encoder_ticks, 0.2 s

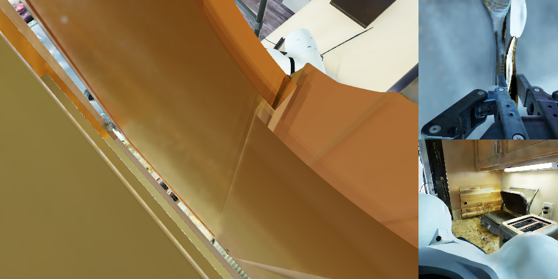R joints -35 87 -35 -44 51 126 137, 513 -610 132, 13 -4 -99, -42 -91 -2, 19. Camera 705 218 1484, -25 -25 -93, -72 70 0
1650,3033,1648,1550,2624,3485,3603,19

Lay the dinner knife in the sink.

1618,3064,1661,1608,2621,3422,3633,0
